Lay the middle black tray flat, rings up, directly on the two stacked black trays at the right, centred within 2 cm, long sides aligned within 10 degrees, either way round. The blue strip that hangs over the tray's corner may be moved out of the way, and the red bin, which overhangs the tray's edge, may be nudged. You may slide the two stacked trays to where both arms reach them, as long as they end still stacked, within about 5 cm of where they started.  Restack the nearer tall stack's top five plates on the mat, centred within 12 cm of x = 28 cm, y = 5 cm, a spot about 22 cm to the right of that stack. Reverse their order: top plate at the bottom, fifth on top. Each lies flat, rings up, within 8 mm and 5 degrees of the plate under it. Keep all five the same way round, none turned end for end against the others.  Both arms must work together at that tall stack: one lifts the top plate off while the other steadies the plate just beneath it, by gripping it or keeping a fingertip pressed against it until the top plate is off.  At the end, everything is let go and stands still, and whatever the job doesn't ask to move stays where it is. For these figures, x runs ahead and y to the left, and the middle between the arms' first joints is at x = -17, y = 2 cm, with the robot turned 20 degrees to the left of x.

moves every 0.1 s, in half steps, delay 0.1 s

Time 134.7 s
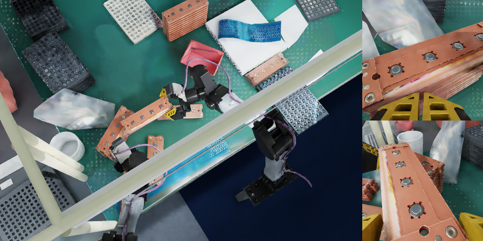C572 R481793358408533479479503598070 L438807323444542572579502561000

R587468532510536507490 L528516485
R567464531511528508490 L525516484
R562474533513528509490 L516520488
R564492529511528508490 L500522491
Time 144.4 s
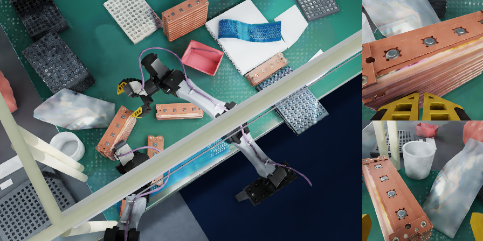C572 R444795358418532452447489584092 L439811322443542571578503562000

R500520466490490493500 L495500502
R499520468492490494500 L492500502
R498522470492490494500 L492500502
R497522471492490494500 L492500502
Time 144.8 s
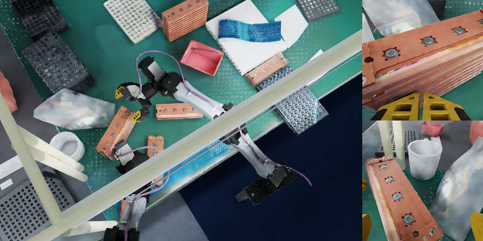C572 R443797355420533450444491583092 L440811322443542571579503561000

R497520471492490494500 L492500502
R498514474492490494500 L491498504
R502510479493492496500 L489498503
R505508482493492496500 L489498503
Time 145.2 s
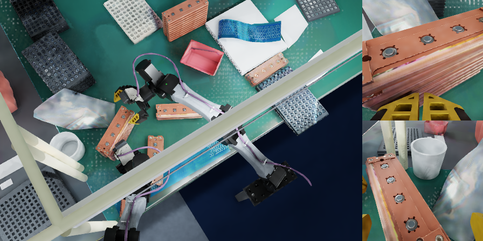C572 R442799353421534448443492582092 L440812322444542571579503561000

R508508484493494496500 L492496502
R508508484493494496500 L494494503
R508510484493494496500 L498494504
R507510486494494494500 L498494504
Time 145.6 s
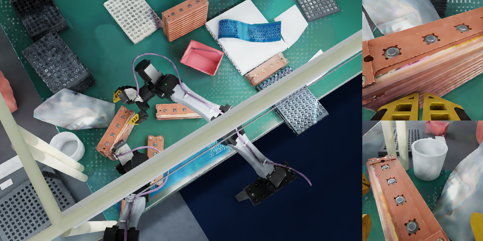C572 R442799352422533447442492581092 L439812322443543570579503561000

R507510488494496494500 L498494504
R504508493 L500494504
L500494504
L500494504
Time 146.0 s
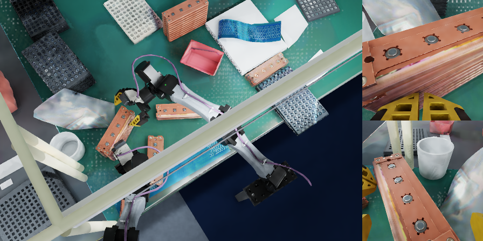C572 R443800350424533445440496580092 L439812322443543570579504561000

L501494503
R498498504 L501494503
R498494504 L501494503
R499494502 L501494503
